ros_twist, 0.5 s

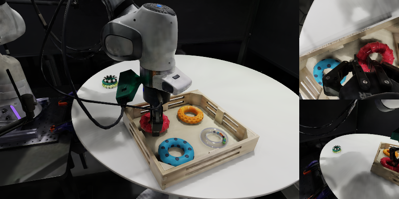R 493 -302 20, 0 1 -100, 17 99 1, 28. Camera 376 -760 434, 18 82 -54, 98 -20 1

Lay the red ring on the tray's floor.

twist: {linear: {x: -0.001, y: 0.000, z: 0.000}, angular: {x: 0.00, y: 0.00, z: 0.00}}
gripper: {position: 0.000}
